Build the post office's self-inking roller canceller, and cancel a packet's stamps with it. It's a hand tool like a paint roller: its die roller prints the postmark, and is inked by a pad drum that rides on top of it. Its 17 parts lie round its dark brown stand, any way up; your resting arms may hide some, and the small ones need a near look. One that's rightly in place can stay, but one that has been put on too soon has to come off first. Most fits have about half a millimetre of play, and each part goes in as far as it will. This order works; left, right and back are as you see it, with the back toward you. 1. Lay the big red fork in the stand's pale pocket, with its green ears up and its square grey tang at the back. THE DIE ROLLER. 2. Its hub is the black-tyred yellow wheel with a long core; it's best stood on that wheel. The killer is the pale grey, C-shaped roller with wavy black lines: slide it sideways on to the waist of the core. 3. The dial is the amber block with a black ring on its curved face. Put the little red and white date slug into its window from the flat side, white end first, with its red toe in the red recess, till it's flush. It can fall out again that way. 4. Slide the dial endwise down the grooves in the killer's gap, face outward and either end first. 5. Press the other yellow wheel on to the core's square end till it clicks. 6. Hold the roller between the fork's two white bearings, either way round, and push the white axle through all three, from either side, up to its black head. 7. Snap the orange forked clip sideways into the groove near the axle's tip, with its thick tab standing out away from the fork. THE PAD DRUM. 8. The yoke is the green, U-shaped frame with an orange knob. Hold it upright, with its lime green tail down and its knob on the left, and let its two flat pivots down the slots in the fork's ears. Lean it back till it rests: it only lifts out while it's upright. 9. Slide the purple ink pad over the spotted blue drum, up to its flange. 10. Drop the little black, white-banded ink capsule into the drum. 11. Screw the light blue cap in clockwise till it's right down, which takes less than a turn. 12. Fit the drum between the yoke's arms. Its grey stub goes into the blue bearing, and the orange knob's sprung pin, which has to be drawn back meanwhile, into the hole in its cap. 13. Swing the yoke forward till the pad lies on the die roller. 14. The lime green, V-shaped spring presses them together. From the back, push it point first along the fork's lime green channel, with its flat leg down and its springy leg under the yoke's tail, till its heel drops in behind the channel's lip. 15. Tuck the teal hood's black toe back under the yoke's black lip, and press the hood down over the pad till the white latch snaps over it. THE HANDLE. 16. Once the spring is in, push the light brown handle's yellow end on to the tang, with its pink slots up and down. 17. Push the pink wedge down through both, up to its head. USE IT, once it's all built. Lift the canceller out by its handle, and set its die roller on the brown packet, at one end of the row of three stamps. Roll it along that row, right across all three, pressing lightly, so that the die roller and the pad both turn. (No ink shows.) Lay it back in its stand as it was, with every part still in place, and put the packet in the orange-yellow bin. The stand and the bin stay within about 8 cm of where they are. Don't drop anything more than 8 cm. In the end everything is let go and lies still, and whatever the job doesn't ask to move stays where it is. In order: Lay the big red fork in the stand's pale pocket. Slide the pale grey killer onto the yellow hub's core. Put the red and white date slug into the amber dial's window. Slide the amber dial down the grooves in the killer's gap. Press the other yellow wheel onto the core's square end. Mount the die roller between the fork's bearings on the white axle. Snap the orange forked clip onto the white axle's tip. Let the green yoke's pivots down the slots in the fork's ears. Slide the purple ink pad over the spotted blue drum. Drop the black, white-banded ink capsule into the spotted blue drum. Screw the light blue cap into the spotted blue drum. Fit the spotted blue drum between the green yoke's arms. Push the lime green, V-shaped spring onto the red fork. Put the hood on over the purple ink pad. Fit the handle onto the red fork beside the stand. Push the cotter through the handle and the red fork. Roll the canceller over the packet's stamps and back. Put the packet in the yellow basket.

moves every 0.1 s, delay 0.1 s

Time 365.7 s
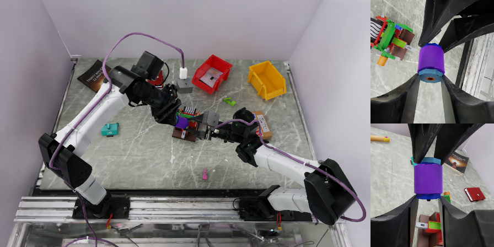C559 R505684359403502524521460589033 L498677359570571502520483404033

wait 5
L499500499505504501500
L499500499511508502500
L499500499517512502500
L500499500522515503500
L500499500524516503500
L500499501525517503500
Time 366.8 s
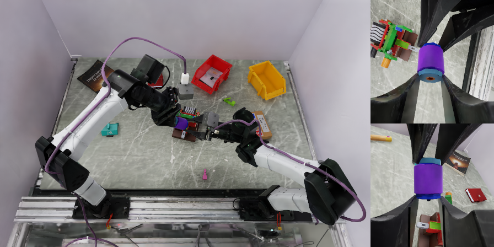C559 R505684358403502523520459589033 L498677358569572506511497401033

L500499502525518502500
L501499502525518503500
L501498503519514502500
L501498503513510502500
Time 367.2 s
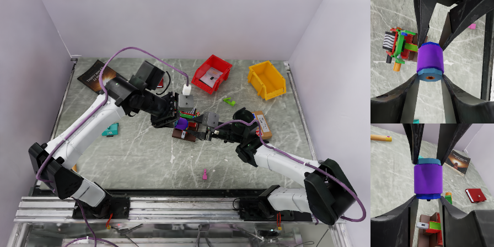C559 R505684358403502523520459589033 L498677357569572510497517401034

L501498503508507501500
L502498503506506500500
L502498503505505500500
L502498502505504500500
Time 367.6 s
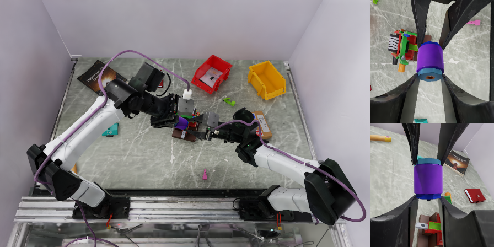C559 R505683359403502523520458589033 L498677358569572511494520402034

L502498502504503500500
L501499502503502500500
L501499501
L501499501
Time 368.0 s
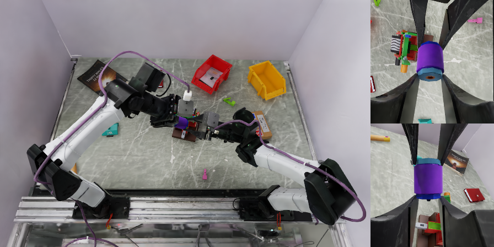C559 R505683359403502524521458588033 L498677358569572511491523403034

L501499501
hold
hold
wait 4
L501499500500500499514
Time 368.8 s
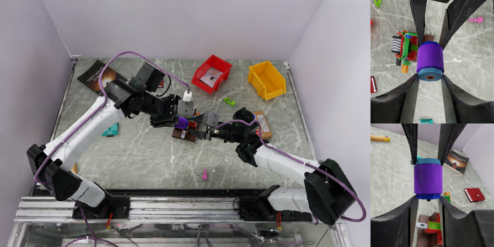C559 R505683359403502524521459589032 L498677358569572511491524403034

hold
L501498501
L500496503500498498491
L500496503500498498490
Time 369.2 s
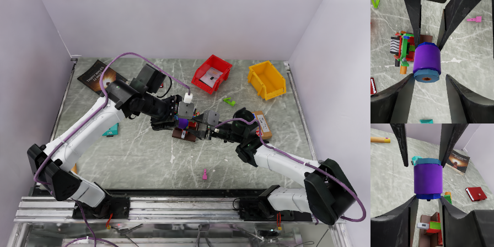C559 R505683359403502524522461589032 L498678357568572510489524403046

L500496503500499499492
L500498501
L499498501
L500498501
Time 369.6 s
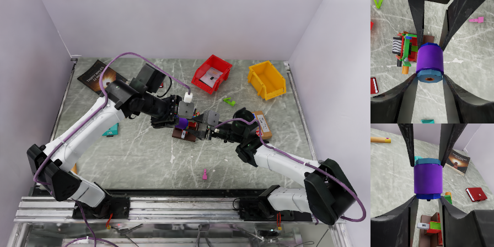C559 R505683359403502524522461589032 L498677358569572511490525404038

hold
L500498500494496499500
L500498500489493498500
L500498501485490498500
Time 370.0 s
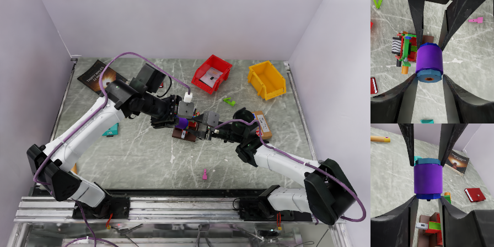C559 R505683359403502524521459589032 L498676358569571510491523403038

L500501502482488498500
L500503502486490499500
L499504502490493500500
L499503502495495501500
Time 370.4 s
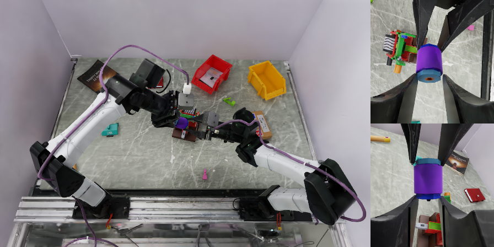C559 R505683359403502524521459589032 L499676357570571507500510401038

L499502502497497501500
L499502502497498501500
L499502503498498501500
L499502503
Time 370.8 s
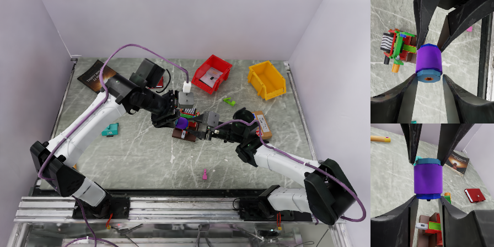C559 R505683359403502523521459589032 L499676357570571507501508400038

L499502502
L500501502
L500500502
L500500502
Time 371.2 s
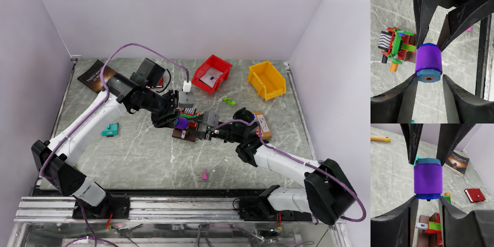C559 R505683359403502524521459589032 L499677357569572506502507400038

L500500502
L500500502
L500500502
L500500502
L500500502
L500500502
hold
L500500502501500500462
L500500502501500500462
L500500500500500500468
L500500500500500500468
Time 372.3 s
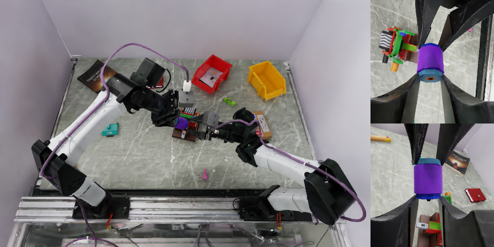C559 R505683359403502523520459589032 L498677358569572507503507400032

L500500500500500500468
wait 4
R500500500500500500515
R500500500500500500515
R500500500500500500514
hold
hold
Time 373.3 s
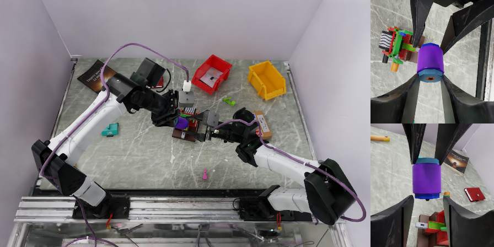C559 R505683359403502524521459589046 L498677358569572507503507400032

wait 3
R508496495
R515492491
R523483484502500499500
R528477478504501499500
R523475472509504496500
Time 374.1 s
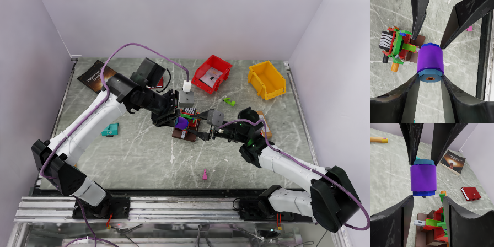C559 R510677357403499526524457587046 L499677358569572507503507400032

R517477472513507494500
R509490481511507492500
R501489487513509491512
R497485494516513491512
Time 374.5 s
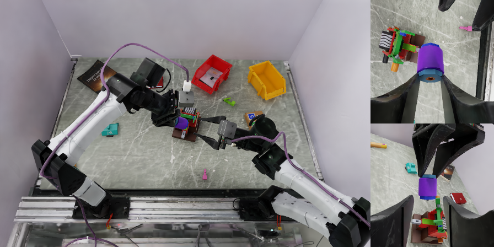C559 R514668348404497528525445580049 L499677358569572507503507400032

R491486499516513492509
R488486505515512494500
R488492517511511496500
R486498522507509497500
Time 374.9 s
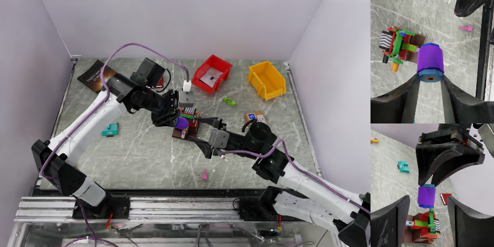C559 R509664346406499535527435571058 L499677358569572507503507400032

R484499521505506499500 L499490498501500498490
R483495517505503501500 L498482496501499496490
R487487510506502503500 L498480495501499496490
R492478504507501505500 L498478493501499495490
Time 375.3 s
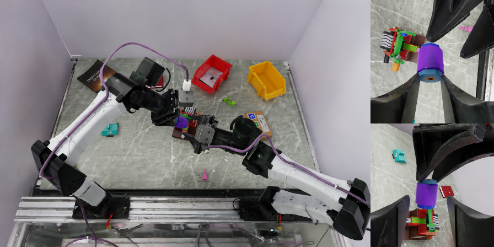C559 R504671352408506539526435571058 L498675358570571508503508400032

R496477501507500505500 L498478491500499495490
R497480500506500505500 L497478489500500494490
R498483500505500504500 L497477489500500494490
R498485500505500503500 L497478489501500494490
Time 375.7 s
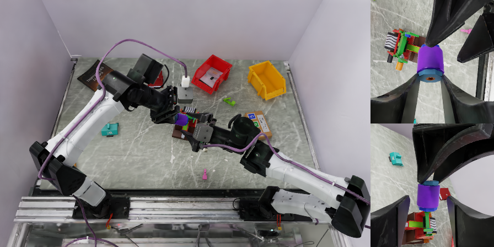C559 R504669352408503539528433569058 L498672358571570510505509401032

R498487500504500503500 L498478488500500494490
R499491500503500502500 L499479488500500494490
R499496500 L499479488500501494490
L499481489500501494490
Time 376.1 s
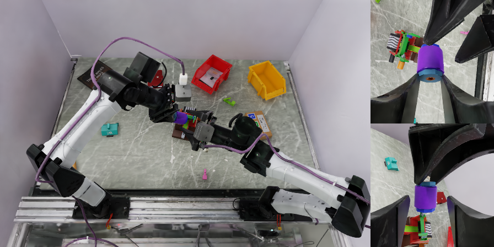C559 R503665352408499539529432567058 L498668358572568511506509401032

L499484489500501495490
R500502500 L499486490500501495490
R500502500 L499487490500501495490
R500502500 L499488490500501496490
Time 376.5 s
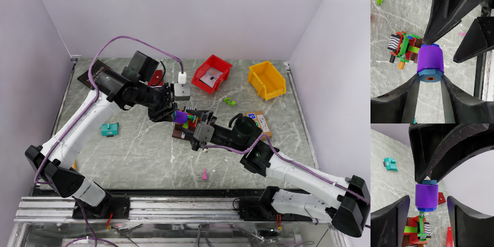C559 R503665352408499539529431566058 L497667357573567511506509401032

L499488491500501496490
L500490492500501496490
L500493494
L501497498
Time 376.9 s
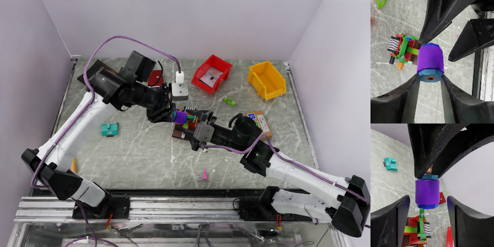C559 R503665352408499539529431567058 L497664355576564510506509401032

hold
L501503502
L501503502
L501503502
L501503502
L501503502
L501503502
L500503502
L501503502
R495502502 L501502502
R490503504 L500502502
R487502505 L500502502
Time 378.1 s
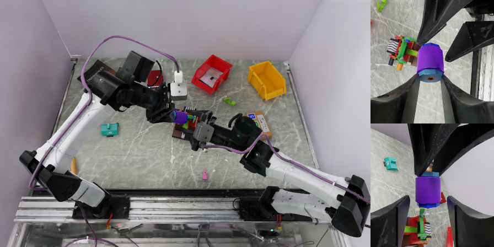C559 R502667353408501539528432567058 L497664355576564510506509401032

R489497505 L500502502
R491491505502501503500 L500502502
R492488504503500504500 L500502502
R492489505502500504500
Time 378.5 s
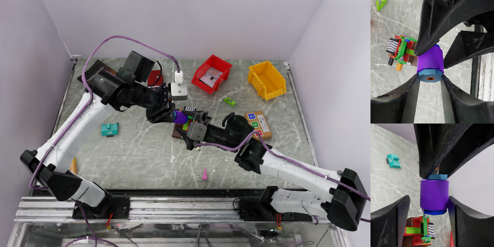C559 R499669354408503540527432568058 L497664355576564510506508401032

R492491505502500504500
R494490504502500503500
R496489502502500504500
R498489501502500503500
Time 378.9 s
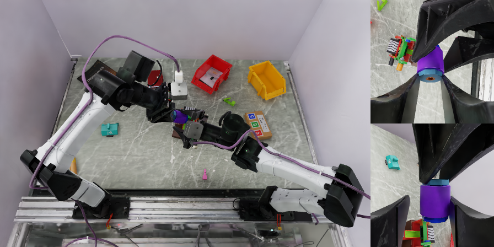C559 R497669356408503540527432568058 L497664355576564510506509401032

R499489500502500503500
R499490500502500503500
R499491500502500503500
R499492500502500503500
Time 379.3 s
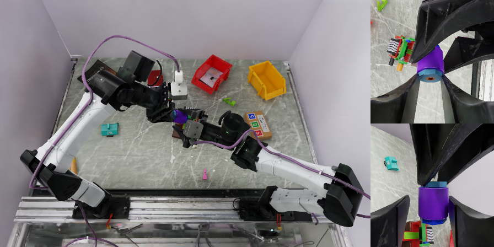C559 R497668356408501540528432567058 L497664355576564510506509401032

R499494500
R499497500
hold
hold
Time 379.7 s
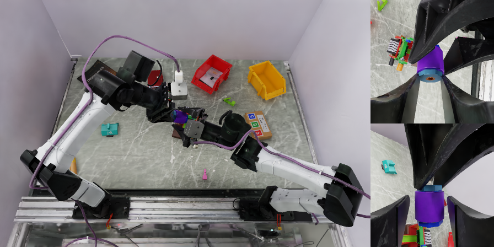C559 R497666356408498539530431566058 L497664355576564510506509401032

hold
hold
R500501500499500499460
R500501500499500499460
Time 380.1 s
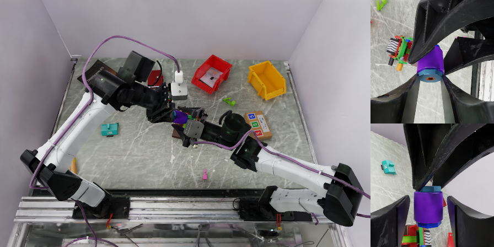C559 R497666356408498540530431566048 L497664355576564510506509401032

R500501500499500499460
R501502500499500499462
R501502500499500499462
R501502500499500499462
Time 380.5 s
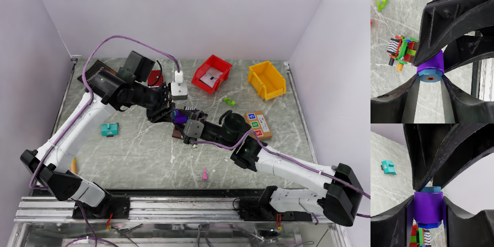C559 R497666356408498540530431566040 L497664355576564510506509401032

hold
hold
hold
L500500499505503501507
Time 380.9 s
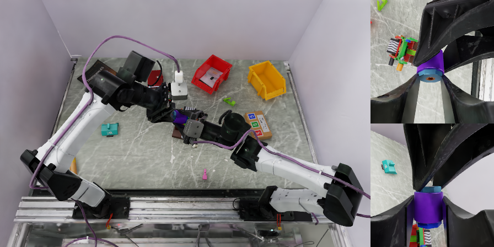C559 R497666356408499540529431567040 L497664355576564510506509401032

L500500499510506502500
L500499499510505502500
L499497500509504501500
R500497499 L498495499508502501500
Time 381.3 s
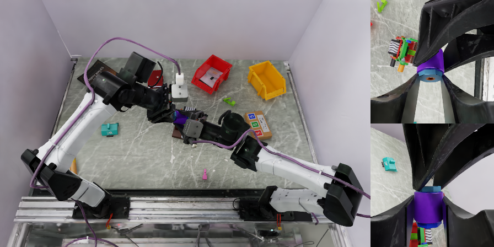C559 R497668356409501541529432567040 L498666356576564509503511401033

R500496499 L498495498507502501500
R499496499 L498495498507502501500
R499496499 L498495498507502501500
R499496499 L498495498506502501500
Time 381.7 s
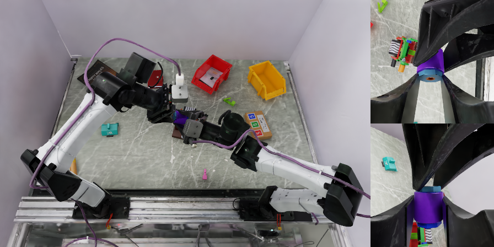C559 R497668356409501541529432567040 L498666356576564510502513401033

R500497499 L498495499505501501500
R500498499 L498496499503501500500
L499498500
hold
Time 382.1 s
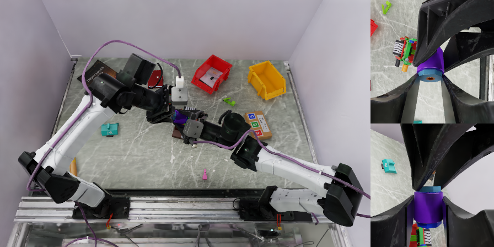C559 R497666356408499540529431566040 L497664355576564512501518402033

hold
L499500500500500500516
L499499500500500500516
L499500500499499500513
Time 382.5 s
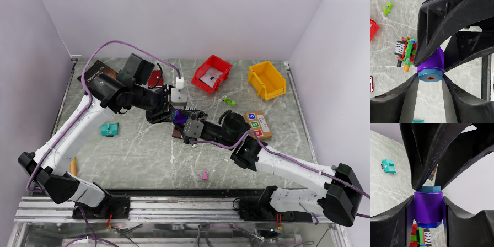C559 R497666356408499540530432567040 L497664356575564513499521402047

L501501498496498499500
L502501498496498499500
L502501498496499499500
L502501498496499499500
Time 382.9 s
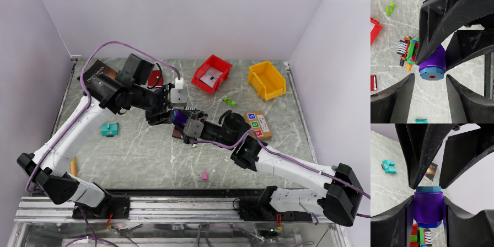C559 R497666356408499540530432567040 L497664356575564514500521402048

L502501498496499499500
L502501498497499499500
L502501499
hold
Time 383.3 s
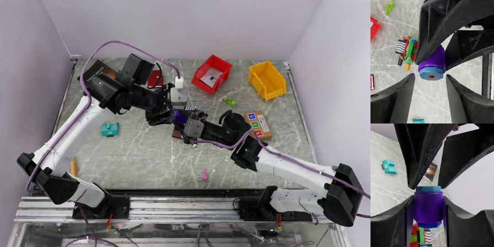C559 R497666356408499540530432567040 L497664355575564514502519402048

hold
hold
hold
L496493498
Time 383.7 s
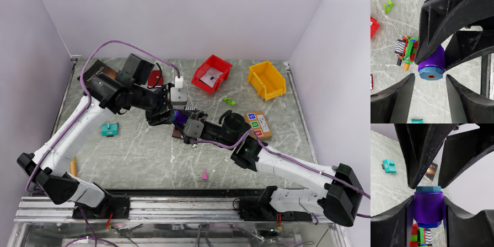C559 R497666356408499540530432567040 L497664355576564513502518402048

L490485497
L485479496497498499500
L481473497496495498500
L481481498492489496500
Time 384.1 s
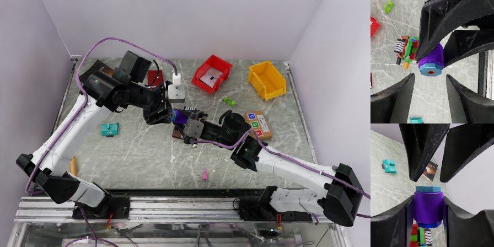C559 R497666356408499540530432567040 L494659355577563514504517402048

L484491499487485495500
L487500500483481494483
L489502500483480492483
L490504500483479491487
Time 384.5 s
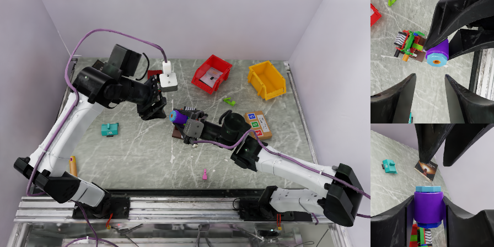C559 R497666356408499540530432567040 L490658356576562517520503402032

L492502503485478490500
L494499506486477489500
L496499508487477489500
R501506507497503494490 L496501509486477489500
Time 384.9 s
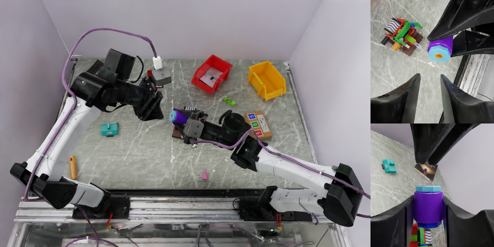C559 R497666356408499540530432567040 L488661356576560523539484410032

R503510514494507488490 L496502511487476490500
R504514520491510483490 L495503512487476490500
R505513526490513481490 L495503513488475491500
R507521529489514479490 L494504514488474491500
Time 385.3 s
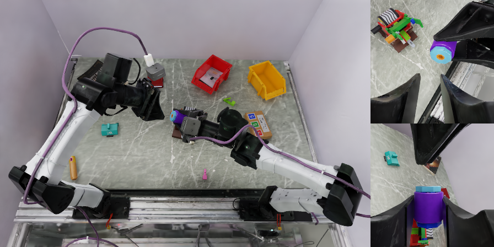C559 R497668358411511544526433569040 L488664357576558528554465423032

R509530530488515476490 L494504515488474492500
R511535530487516475490 L493505516488473492500
R512535529488516476490 L493505517488473492500
R514535527489515478490 L492506518488473492500
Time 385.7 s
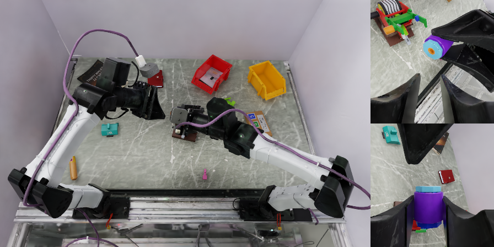C559 R497675365421534550519436575040 L488668359574558534566450444032

R514536525490514480490 L492506518489473493500
R513533521493512485490 L493507518489473493500
R511529517496509490490 L493507518489473493500
R508525512498507495490 L493508518489472493500
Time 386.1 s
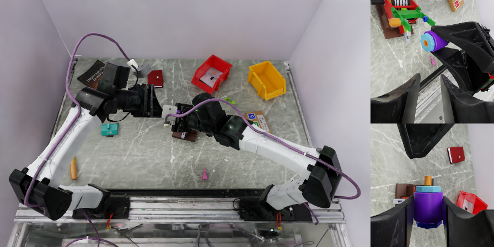C559 R500685369432551553515440578040 L487672362569560540572438468032

R506523511499506497490 L492507518489472492500
R505521510499505498490 L492508518489472492500
R503515510500504499490 L492508518489472493500
R502507510500504501490 L493508519489472493500
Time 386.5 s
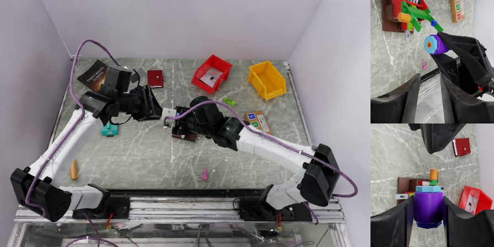C559 R501690369435554553515440579040 L487676364564563544572431495032

R502503510501504501490 L493508519489472493500
R502504509500504501490 L494510519488472493500
R503504509500504500490 L494512519488473493500
R503505508500503500490 L494514520488473493500
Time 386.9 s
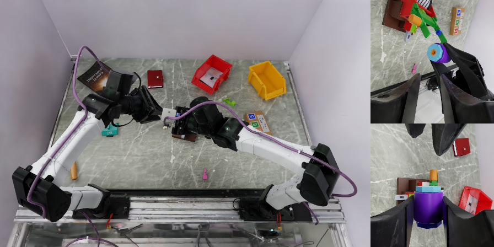C559 R501690370435553554516439578040 L486679367557566549565427522032

R502505505 L495517520487473494500
R501503502 L496520521486473494500
L496521521486473494500
L498523520486473494500
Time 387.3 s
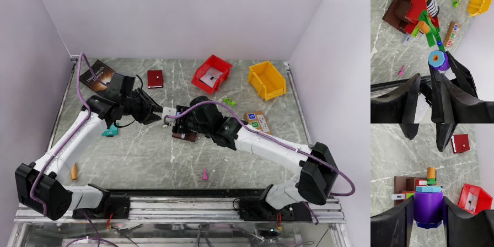C559 R502691371436553556517439578040 L486684371551570550552428547032

L499523520486474494500
L502524521486474495500
L503526521486475495500
L502520516491480497500
